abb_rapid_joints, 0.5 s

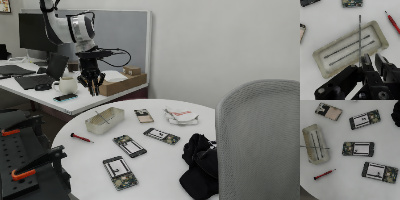R joints 27 45 12 -103 -34 126 -24, 480 301 154, -2 -40 -91, -100 6 -1, 15. Camera 110 -545 465, 59 72 -35, 78 -62 4
MoveAbsJ [26.6,45.0,12.4,-103.1,-34.0,126.3,-24.1], vmax, fine, tool0;
g_MoveTo 15.1;

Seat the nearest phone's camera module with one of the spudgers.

MoveAbsJ [22.4,47.3,9.3,-108.6,-37.7,136.4,-24.8], vmax, fine, tool0;
g_MoveTo 15.8;
